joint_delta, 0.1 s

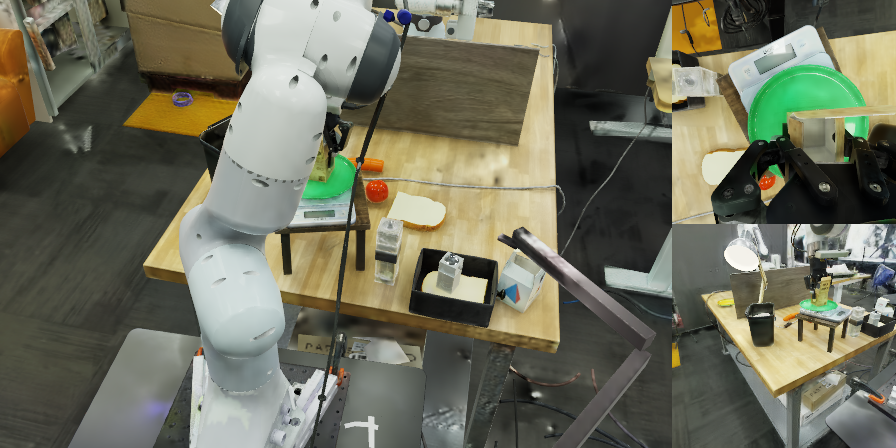R joints -58 21 59 -118 -17 116 21, 521 -8 224, -22 5 -98, 20 98 0, 57. Camera -565 -254 1017, 74 14 -66, 19 -98 0

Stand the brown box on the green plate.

R503499497495493508507499
